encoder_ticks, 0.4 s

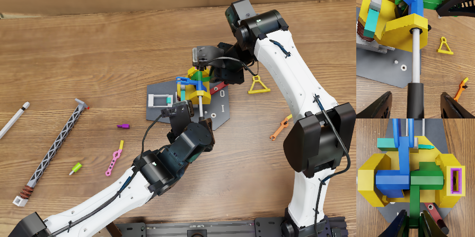R joints 17 121 114 -76 -25 -70, 401 -55 164, 0 44 -90, 100 -2 -1, 15. L joints -52 76 44 -9 -19 -56, 272 -12 157, 69 -36 -62, 0 -87 50, 47. Camera 34 27 900, 33 2 -94, -4 -100 -4
2236,3423,3341,1183,1762,1251,15,1462,2917,2543,1949,1828,1407,47

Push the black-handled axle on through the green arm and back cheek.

2236,3423,3341,1183,1762,1251,0,1462,2918,2543,1949,1828,1407,0
